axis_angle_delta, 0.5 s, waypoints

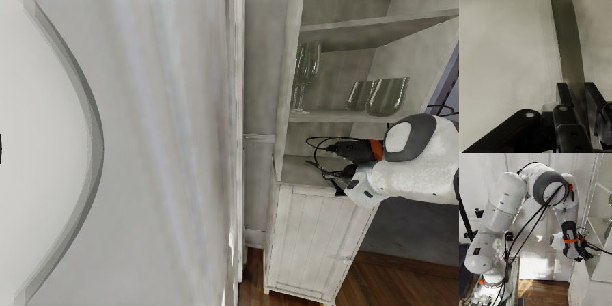R 611 183 396, 87 2 -50, 2 -100 -1, 15. Camera 122 561 704, 92 1 -38, 0 -100 -3

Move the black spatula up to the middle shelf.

position: 0.2 -0.5 1.5; rotation: -0.36 -0.63 -0.68 0.9; gripper: 0.0
